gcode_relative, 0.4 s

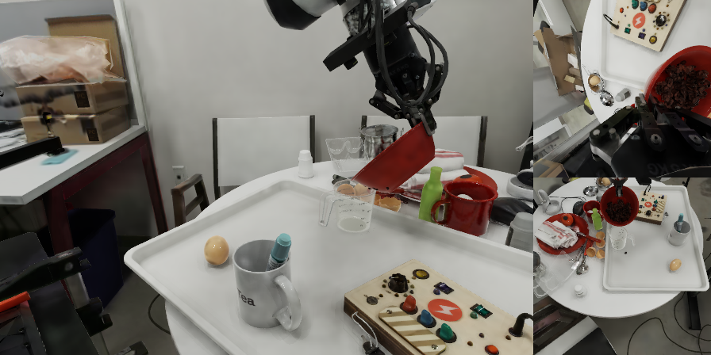R 710 -96 227, 6 -49 -87, -16 85 -50, 4. Camera 159 -364 396, 58 72 -39, 76 -65 -6

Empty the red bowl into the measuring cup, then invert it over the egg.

G91 G1 X0.5 Y0.3 Z-0.5 A-0.1 B-0.1 C-0.1 S0.0
